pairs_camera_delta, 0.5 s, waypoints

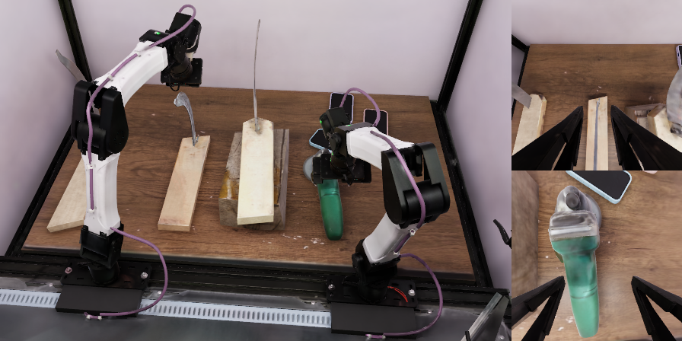R 216 20 1328, 10 36 93, 99 -2 -10, 88. L -182 -237 1381, 4 14 99, 100 4 -5, 35. Camera 1045, 0 -71 -70

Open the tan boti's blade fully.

R: position x=-21 y=-14 z=-2 rotation rx=+3.2 ry=-6.4 rz=+0.2 grip=+1 | L: position x=+0 y=+0 z=+0 rotation rx=+0.1 ry=+0.0 rz=-0.1 grip=+1
